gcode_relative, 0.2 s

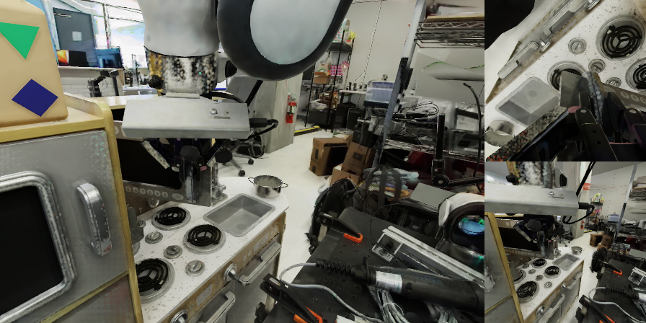R 519 174 331, 24 -21 -95, 63 78 -1, 20. Camera 202 413 511, 59 -72 -36, -76 -65 5

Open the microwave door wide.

G91 G1 X-0.9 Y1.2 Z0.0 A0.1 B0.1 C-0.1 S0.2
